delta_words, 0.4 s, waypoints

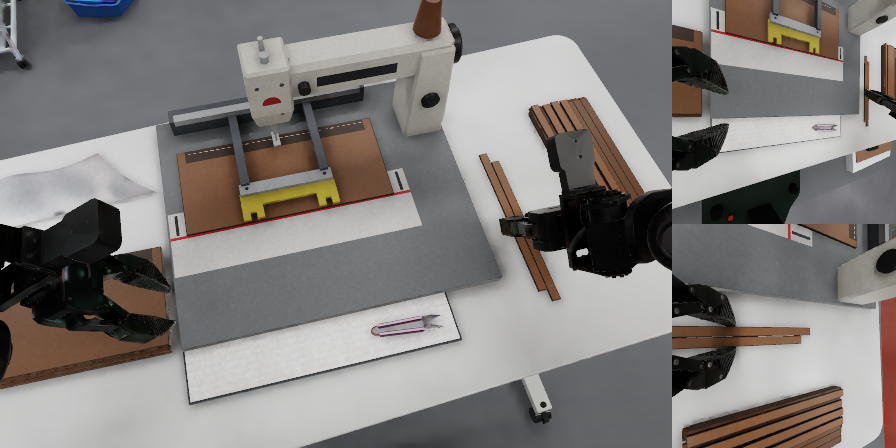R 296 822 443, -11 84 53, 98 0 21, 29. L -215 697 252, 52 84 12, 23 0 -97, 40. Camera 834, 0 88 47, 100 0 0

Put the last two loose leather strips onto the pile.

R right 3 up 17 near 2 tipnear 1 close 7 L right 0 tipaway 0 close 1
